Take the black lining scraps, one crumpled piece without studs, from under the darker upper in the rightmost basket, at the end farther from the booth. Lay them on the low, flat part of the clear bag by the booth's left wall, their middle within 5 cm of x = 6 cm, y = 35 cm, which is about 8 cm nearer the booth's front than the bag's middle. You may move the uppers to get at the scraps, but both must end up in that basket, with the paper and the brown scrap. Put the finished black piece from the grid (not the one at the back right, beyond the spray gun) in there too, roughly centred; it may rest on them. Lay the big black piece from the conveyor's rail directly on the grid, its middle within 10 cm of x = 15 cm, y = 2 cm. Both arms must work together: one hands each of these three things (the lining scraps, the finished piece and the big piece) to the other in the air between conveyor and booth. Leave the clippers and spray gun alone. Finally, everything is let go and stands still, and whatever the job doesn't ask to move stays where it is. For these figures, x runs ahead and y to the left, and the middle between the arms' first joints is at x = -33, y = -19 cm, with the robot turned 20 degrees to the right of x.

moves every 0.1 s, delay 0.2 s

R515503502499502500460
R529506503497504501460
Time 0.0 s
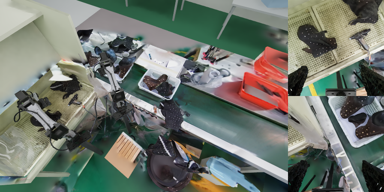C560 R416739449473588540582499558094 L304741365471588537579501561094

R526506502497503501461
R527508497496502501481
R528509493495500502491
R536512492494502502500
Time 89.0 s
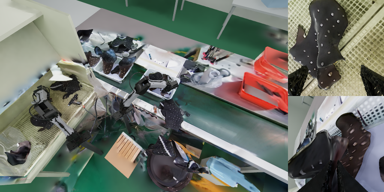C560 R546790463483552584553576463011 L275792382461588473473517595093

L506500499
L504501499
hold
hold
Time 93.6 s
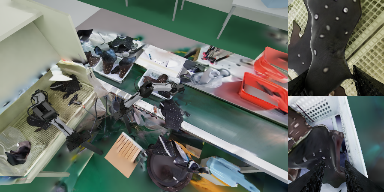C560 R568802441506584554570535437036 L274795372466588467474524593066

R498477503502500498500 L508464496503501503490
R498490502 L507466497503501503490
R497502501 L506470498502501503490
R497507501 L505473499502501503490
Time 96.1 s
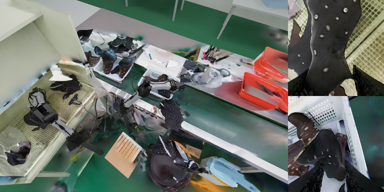C560 R567794441508583555570535438036 L276785371463588470473521594066

L500503500
L499502501
L499501501
L499501501
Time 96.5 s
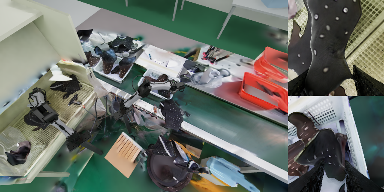C560 R567794441508583555570535438036 L277785371464588470474521594066

L499501501
L509493500501504499490
L520485498502508498490
L528480502505514497490
L530471508510520497490
L528468514512523497490
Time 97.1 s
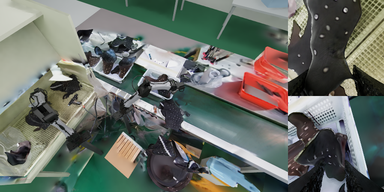C560 R567794441508583555570535438036 L281786371465589470478524595066

L526473518513526496490
L525480520512527495490
L525483521512529495490
L525481522513529496490
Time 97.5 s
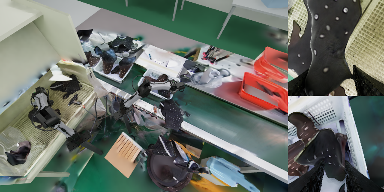C560 R567794441508583555570535438036 L290779374465592486499515599066

L525479523514529497490
L526478524514530498490
L526478524514530498490
R489491497499498501520 L527479523514530499490
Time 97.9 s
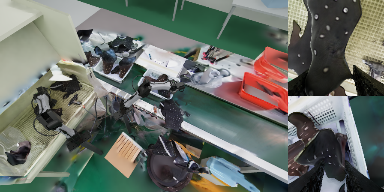C560 R567794441508583555570535438036 L297777378468595502524506597066

R477482493499497502520 L526479522515529499490
R476481493499497501510 L520481518513523500490
R466474495498494501500 L517480517513521500490
R462464498499492499500 L517480517513520500490
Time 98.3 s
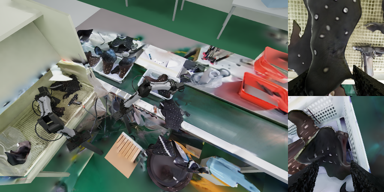C560 R563797440503584554568538438056 L305774382474595516546498589066

R456461498498490499500 L520480516513521500490
R463466500499491498500 L517481515512517501490
R460472502498490499500 L517480514513517501490
R455477503498489500500 L518480514514518501490
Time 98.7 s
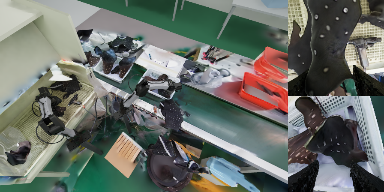C560 R554791438498585553570539440056 L309773384479595524558493581066

R448478502497489502500 L520479514514519501490
R457477501498490500500 L517478514514517501490
R457476501498490500500 L518478515514517501490
R454478500498490500500 L519479514514518501490
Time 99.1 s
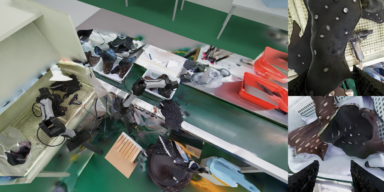C560 R542788440490586551572542444056 L314771385484594531567488573066

R447480499498489502500 L523479513515520501490
R455480499498490501500 L519479513514518501490
R456480498498490500500 L520477513515518501490
R453482497498489501500 L521477513515518501490
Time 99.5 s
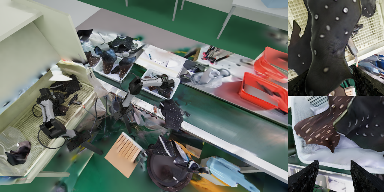C560 R530786440483586549574544449056 L319770385489592537575483564066

R446483497498488502500 L525478512516520500490
R455483497498490501500 L521478511515518501490
R454484496498490501500 L521478511516518500490
R452485495498490501500 L523478512516519500490
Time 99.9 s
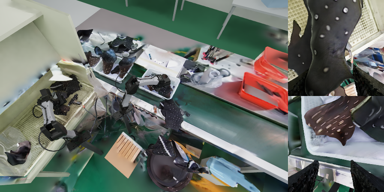C560 R518783441476586546576546454056 L324768386496590543582479553066

R445486494498489502500 L526478511517520500490
R454485494499490501500 L523478511516518501490
R455485493499490501500 L523477510516518501490
R453487492499490502500 L524477510517519500490
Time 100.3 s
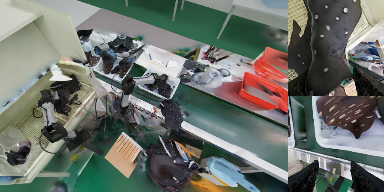C560 R505781441470585543578548459056 L329767386503588547587474542066

R445488492499489503500 L526478510517521500490
R453488493499490502500 L523479509516518500490
R454487492500490502500 L524479509517519500490
R452487491500490503500 L526479508517519500490
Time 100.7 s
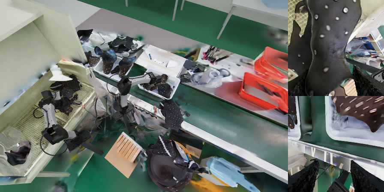C560 R495780440465585540579549464056 L334766386510586551591471531066

R445488490499490504500 L528478508518521499490
R453487491500491503500 L524478509517518500490
R453487491501492504500 L524479508518519499490
R451487490500492505500 L526480507518519499490
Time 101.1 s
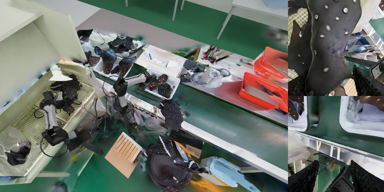C560 R483779440460585535581551470056 L339766386518583553593468518066

R444487489500491506500 L528480506518521499490
R453487490500493505500 L524479507518519499490
R454487488500494505500 L524479507518519499490
R453487487499495506500 L526481506518519498490
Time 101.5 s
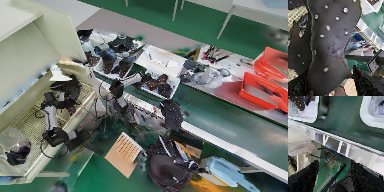C560 R469776438454583531582553479056 L345766386528579555594465503066

R446487485499493506500 L528481505519521498490
R455488486500495506500 L525480505518518498490
R456487484500495506500 L524481505519519498490
R455487483499495507500 L526482505519519498490
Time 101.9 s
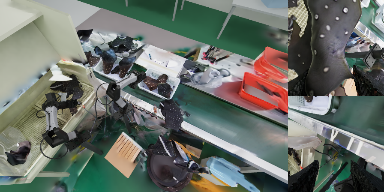C560 R457774437450582528582555486056 L350766385536576554592463489066

R448486482499493507500 L528483504519521497490
R457487483499495506500 L524482504518518497490
R459486481499496507500 L523482504519518497490
R459486479499496507500 L525485504519519497490
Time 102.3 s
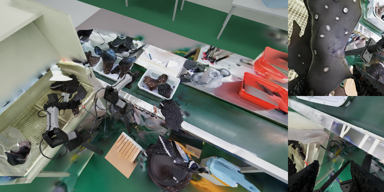C560 R446771435445580525581558493056 L355767385544573553590462478066

R453485476499493508500 L528487503519521496490
R461486478499495507500 L524485503518518496490
R463485477498496508500 L523486503519518495490
R463484475498495508500 L524489503518519495490
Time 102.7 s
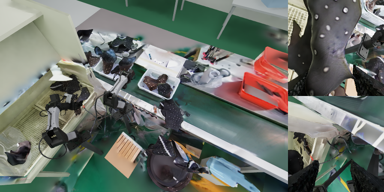C560 R435767431440577522579561500056 L360769384552569550585462464066

R459482471498493509500 L526492502518521494490
R467485474498495508500 L523489504517518494490
R470483473497496508500 L522493503517518493490
R470482471497495509500 L523495503517519493490
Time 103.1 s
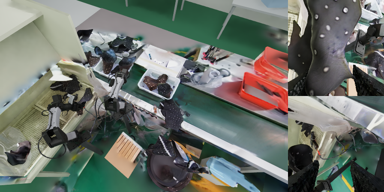C560 R424763426434574517575566507056 L365771384560565547579463451066

R468479468497493509500 L525498501517520492490
R474480473499495508500 L522495502516517493490
R480480477499496507500 L520494502516515492490
R484479482500497507500 L518492502515514492490
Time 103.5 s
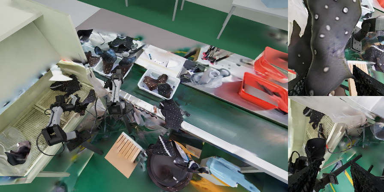C560 R414759418428569508570571510056 L370775383568561541570463440066

R485479483501496507500 L518493502514513492490
R487480484502496506500 L516492501513512492490
R489481486503497506500 L515490502513511493490
R491482489504498505500 L513489502513510492490
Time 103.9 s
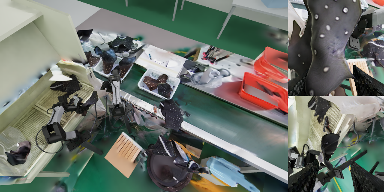C560 R409756411425566500566575509056 L373779382573558536563464431066

R492484491505498505500 L513489502512509492490
R493484492506498505500 L512489501511508492490
R493484494506497505500 L512489501511508492490
R493483494507497505500 L512489501511508492490
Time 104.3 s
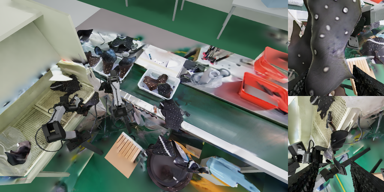C560 R407754408424565497564576508056 L375780382575557534560465427066

R493484496507498505500 L511488502510507492490
R495487497507498505500 L510486502510506492490
R497488500508499504500 L509485502510505492490
R497489500508499504500 L509484502509504492490
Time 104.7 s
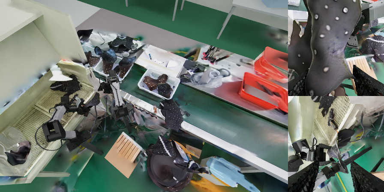C560 R406752406423563494563577508056 L376782382576556532557466425066

R498489500508499504500 L509485502509504492490
R498489500508499504500 L508484502509504492490
R498490500507499503500 L508485502508504493490
R498493501505499502500 L506487501506503494490
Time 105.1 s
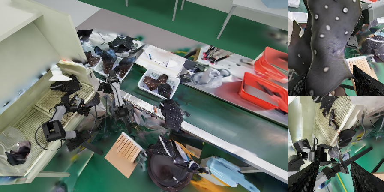C560 R405751406422562496562578510056 L376781382577554533555467423066

R499497501503499501500 L505490501504502496490
L503492500503501497490
L502495500
L501497500
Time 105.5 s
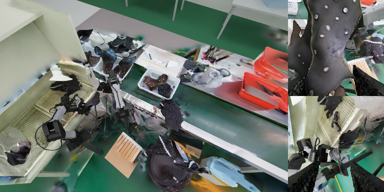C560 R405749406421561498560579515056 L378779382581549533552468421066

hold
hold
hold
hold
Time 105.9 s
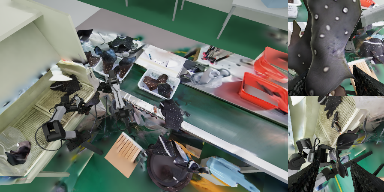C560 R405749406421561499560579515056 L378778382581548534551469420066

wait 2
R494507501498500500500
R488513502497500500500
R482519502496501499500
R481521503496503498500
